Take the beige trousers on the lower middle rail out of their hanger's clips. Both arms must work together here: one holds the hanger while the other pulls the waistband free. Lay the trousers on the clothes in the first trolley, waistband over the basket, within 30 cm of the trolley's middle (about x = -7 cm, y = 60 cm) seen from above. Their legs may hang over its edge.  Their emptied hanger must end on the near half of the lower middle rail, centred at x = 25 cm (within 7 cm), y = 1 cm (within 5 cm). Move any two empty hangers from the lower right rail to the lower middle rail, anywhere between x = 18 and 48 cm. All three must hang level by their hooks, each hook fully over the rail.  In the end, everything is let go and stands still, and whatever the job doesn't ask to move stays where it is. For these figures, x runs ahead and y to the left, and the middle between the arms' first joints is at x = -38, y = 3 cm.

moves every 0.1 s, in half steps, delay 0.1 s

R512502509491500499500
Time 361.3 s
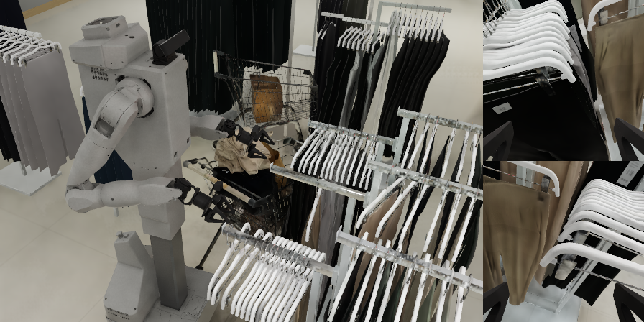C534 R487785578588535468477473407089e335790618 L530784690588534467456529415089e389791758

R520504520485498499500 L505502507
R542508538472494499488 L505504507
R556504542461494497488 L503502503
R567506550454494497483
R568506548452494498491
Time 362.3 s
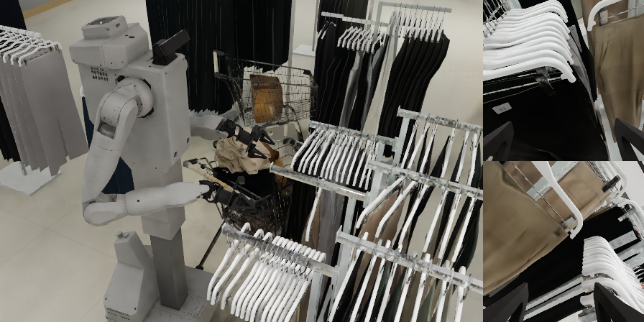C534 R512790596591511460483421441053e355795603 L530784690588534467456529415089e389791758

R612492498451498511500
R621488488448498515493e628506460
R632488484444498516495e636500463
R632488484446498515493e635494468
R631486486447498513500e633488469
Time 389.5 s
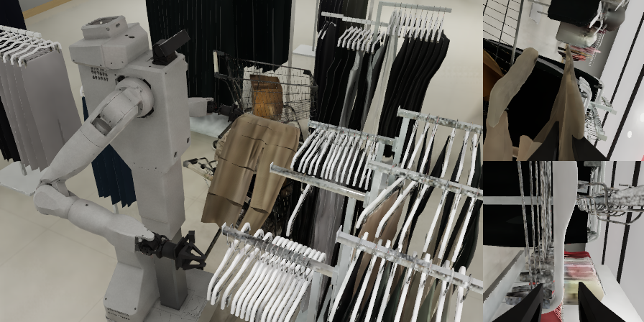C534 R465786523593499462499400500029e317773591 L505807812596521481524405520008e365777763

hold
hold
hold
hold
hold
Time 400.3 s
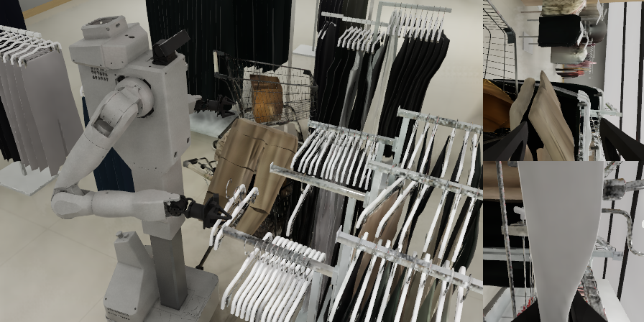C534 R488778569594502467503400500013e329784600 L488801826599514496514401497063e356774756

R563482598501498496490e564536517
R565482596
R564484581
R562484571502500495490
R563484550
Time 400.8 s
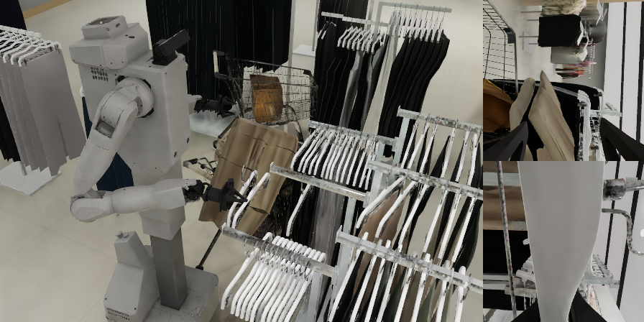C534 R503778593595502469503400501013e343792606 L488801826599514496514401497063e356774756

R564486530
R560486512
R555486510
R532486507
R514488503
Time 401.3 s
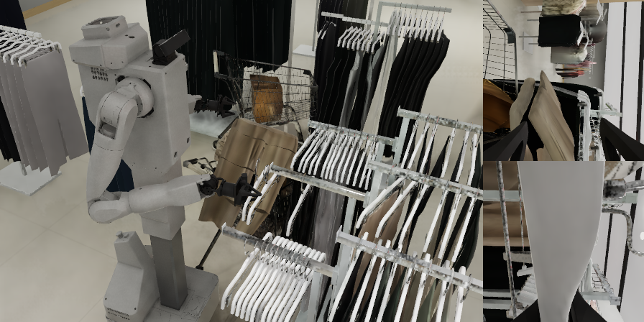C534 R516777600595502469502400500013e357797610 L488801826599514496514401497063e356774756

R502490499
R500492500
R500492500
R500492500
R500492500
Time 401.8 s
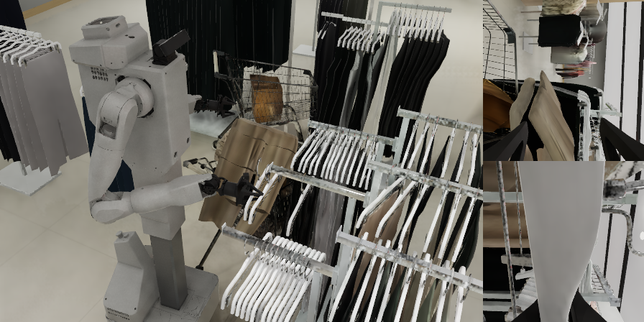C534 R517777600595501469502400500013e359798610 L488801826599514496514401497063e356774756

R500494500
R500496500
hold
hold
hold
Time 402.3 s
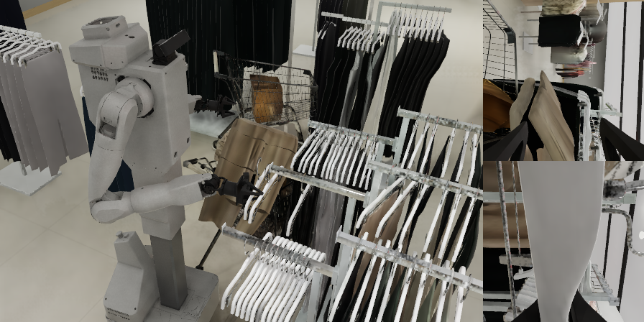C534 R517776600595501469501400500013e359798611 L488801826599514496514401497063e356774756

hold
hold
hold
hold
hold
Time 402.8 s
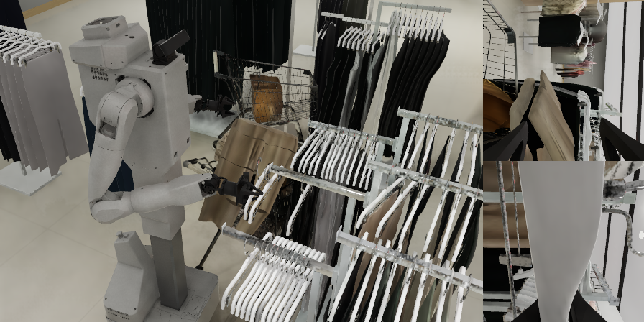C534 R517776600595501469501400500013e359798611 L488801826599514496514401497063e356774756

hold
hold
hold
hold
hold
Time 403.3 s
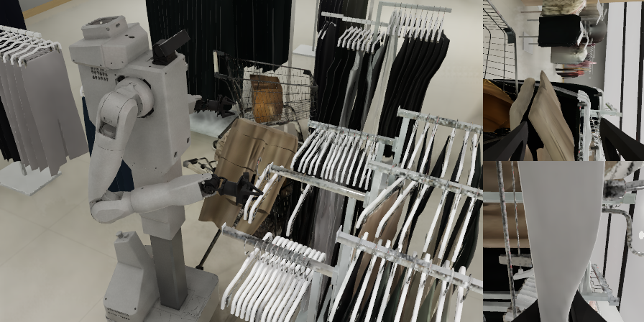C534 R517776600595501469501400500013e359798611 L488801826599514496514401497063e356774756

hold
hold
hold
hold
hold
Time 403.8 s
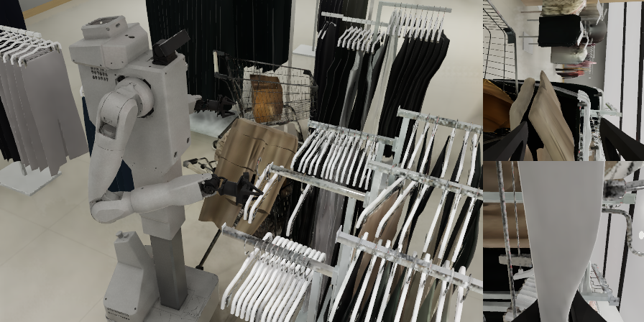C534 R517776600595501469501400500013e359798611 L488801826599514496514401497063e356774756

hold
hold
hold
hold
hold
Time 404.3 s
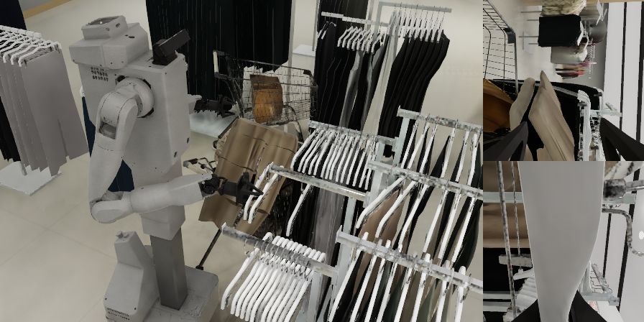C534 R517776600595501469501400500013e359798611 L488801826599514496514401497063e356774756

hold
hold
hold
hold
hold
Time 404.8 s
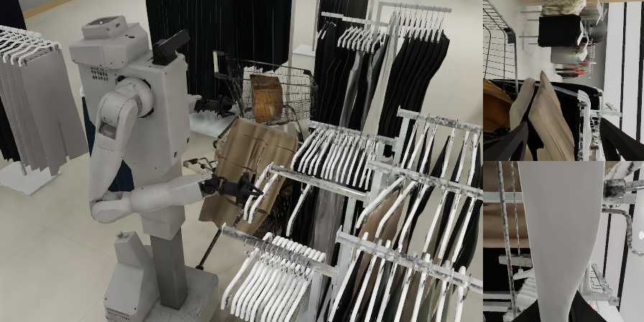C534 R517776600595501469501400500013e359798611 L488801826599514496514401497063e356774756

hold
hold
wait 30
R520500491
R539500484
R561498476
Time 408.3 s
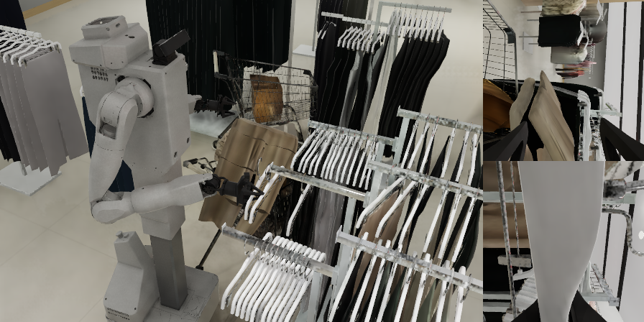C534 R519776599595501469501400500013e361798610 L488801826599514496514401497063e356774756

R572496470
R572498470
R566498476
R556504495
R548510508
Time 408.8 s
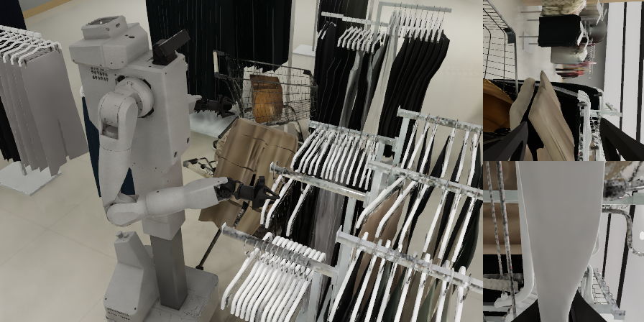C534 R534776593595500468500400501013e376800609 L488801826599514496514401497063e356774756

R535514519
R525516527
R516512526
R515512522
R511512517
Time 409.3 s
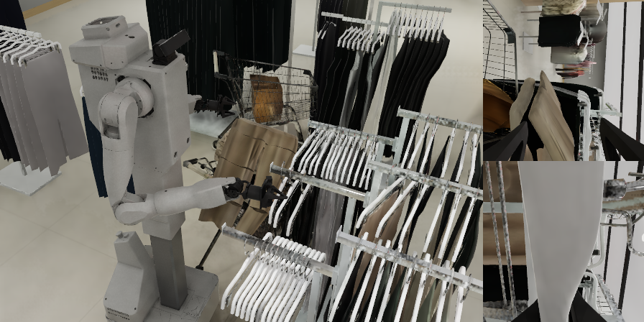C534 R541779598595501469501400500013e382801611 L488801826599514496514401497063e356774756

R510518516
R505526507
R503534501
R499536496
R495538498
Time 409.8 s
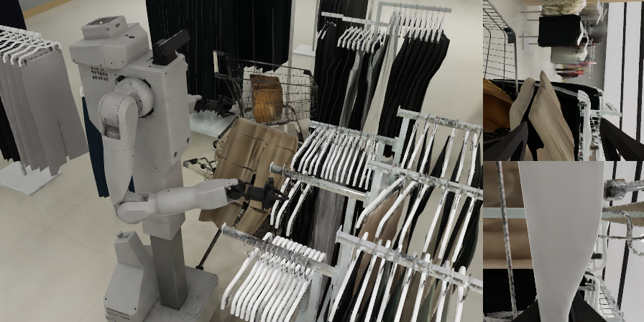C534 R543783600595499469500400501013e383801613 L488801826599514496514401497063e356774756

R496528499
R496518499e493500492
R497510499e497500491
R497508497
R500506500
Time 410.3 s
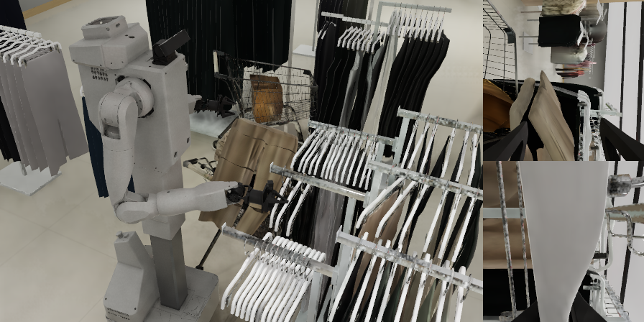C534 R542786600595500469500400500013e382801614 L488801826599514496514401497063e356774756

R499506498
R500506500
R499506498
R500504500
hold
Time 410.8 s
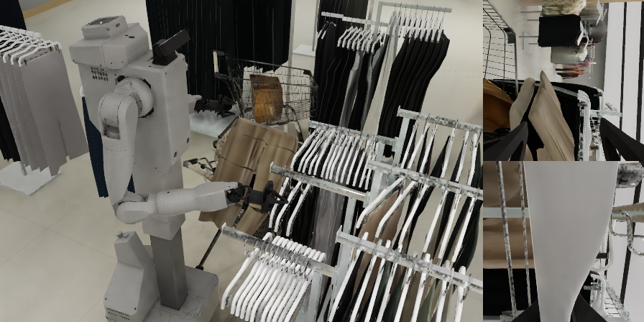C534 R542787600595500469500400500013e382801613 L488801826599514496514401497063e356774756

hold
hold
hold
hold
hold
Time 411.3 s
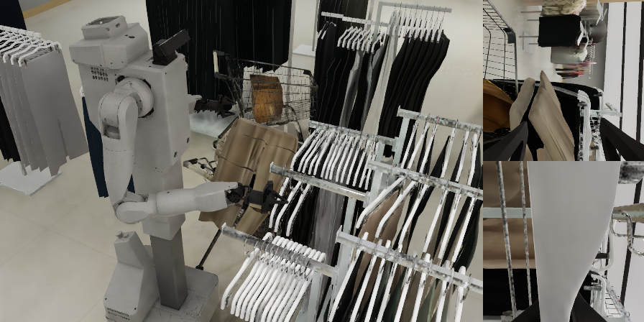C534 R542787600595500469500400500013e382801613 L488801826599514496514401497063e356774756

hold
hold
hold
hold
hold
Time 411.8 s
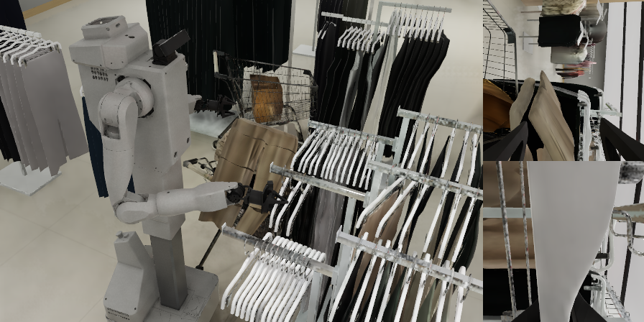C534 R542787600595500469500400500013e382801613 L488801826599514496514401497063e356774756

hold
hold
hold
hold
hold
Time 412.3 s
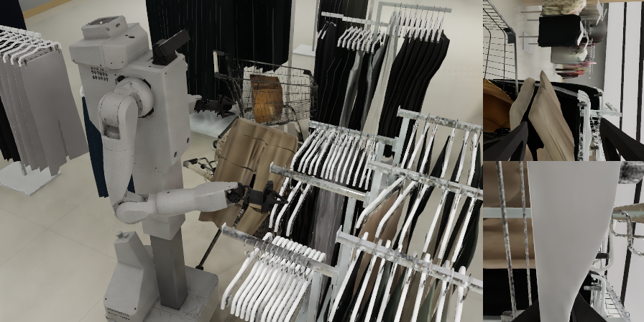C534 R542787600595500469500400500013e382801613 L488801826599514496514401497063e356774756

hold
hold
hold
hold
hold
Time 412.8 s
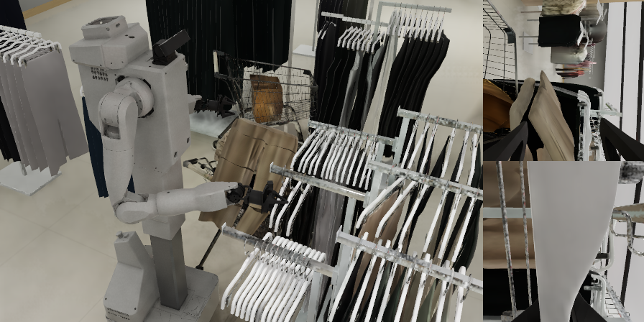C534 R542787600595500469500400500013e382801613 L488801826599514496514401497063e356774756

hold
hold
hold
hold
hold
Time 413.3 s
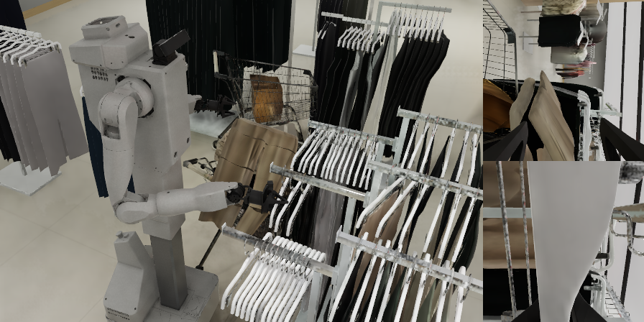C534 R542787600595500469500400500013e382801613 L488801826599514496514401497063e356774756

hold
hold
hold
hold
hold
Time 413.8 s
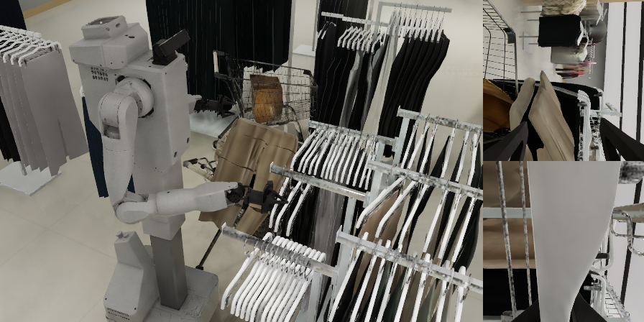C534 R542787600595500469500400500013e382801613 L488801826599514496514401497063e356774756

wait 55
R500500500500500500516
R500500500500500500516
R500500500500500500515
hold
hold
hold
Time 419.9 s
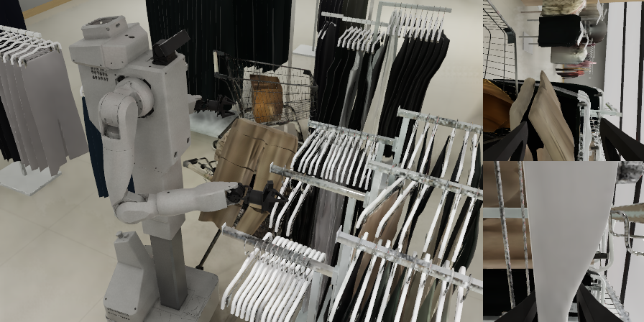C534 R542787600595500469500400500027e382801613 L488801826599514496514401497063e356774756

hold
R483502506
R468500512
R443502519
R426512525
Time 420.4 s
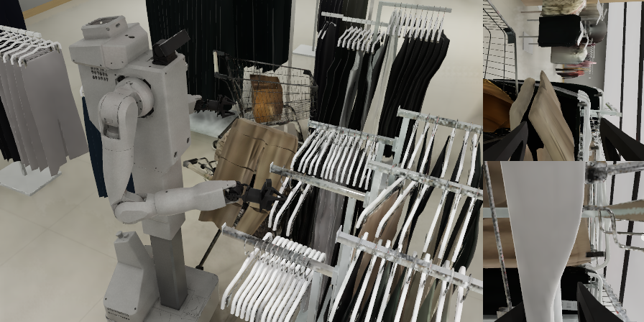C534 R539785601595499469499400499027e379801613 L488801826599514496514401497063e356774756

R414514527
R412514528
R414510527
R418508526
R433508520
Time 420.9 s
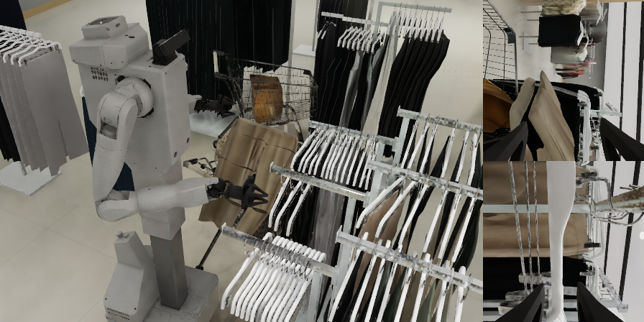C534 R520786607595500469499400499027e362799615 L488801826599514496514401497063e356774756

R449508517
R471506508
R488504502e488496491
R496502499
hold
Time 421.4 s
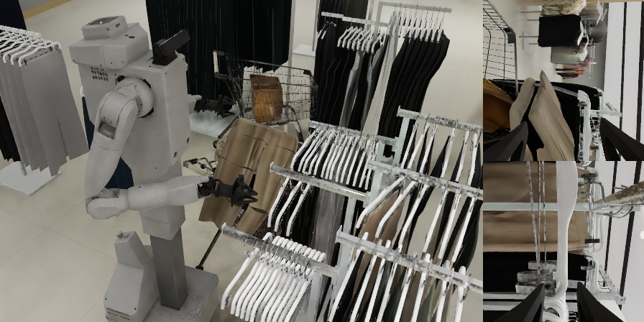C534 R512787610595501469500400499027e352797615 L488801826599514496514401497063e356774756

hold
hold
hold
hold
hold
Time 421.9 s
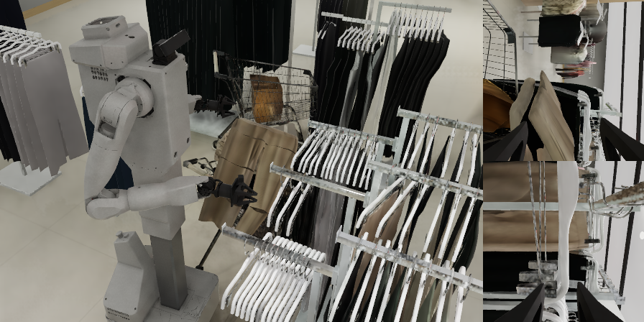C534 R512787610595501469500400500027e352796615 L488801826599514496514401497063e356774756

hold
hold
hold
hold
hold
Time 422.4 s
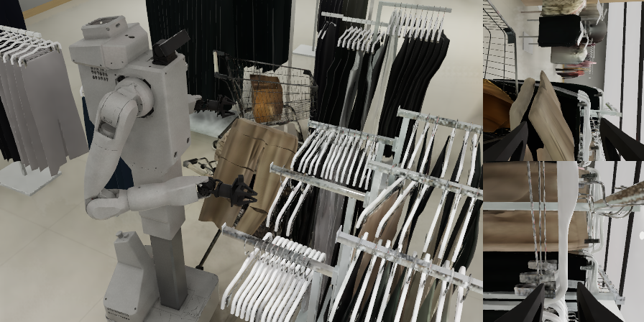C534 R512787610595500469500400500027e352796615 L488801826599514496514401497063e356774756

hold
hold
hold
hold
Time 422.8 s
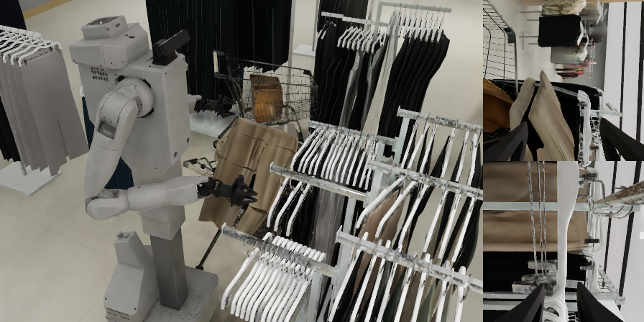C534 R512787610595500469500400500027e352796615 L488801826599514496514401497063e356774756

hold
hold
hold
hold
hold
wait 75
done
